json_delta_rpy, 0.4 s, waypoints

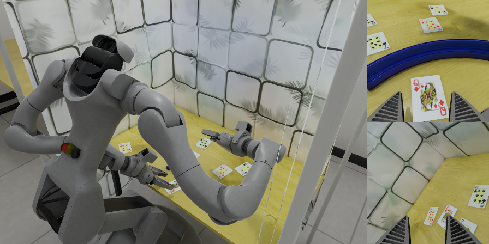R 375 -133 197, 23 91 -34, 56 -41 -72, 54. L 157 -79 47, 64 -31 -70, -44 -90 0, 71. Camera -457 -679 945, 63 53 -56, 64 -77 0

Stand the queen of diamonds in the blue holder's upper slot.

{"right": {"position": {"x": -0.6, "y": 0.7, "z": 0.1}, "rotation": {"roll": 0.3, "pitch": 0.4, "yaw": 0.1}, "grip": 0.36}, "left": {"position": {"x": 1.8, "y": -0.5, "z": 3.1}, "rotation": {"roll": -0.5, "pitch": -0.3, "yaw": 0.3}, "grip": 0.61}}
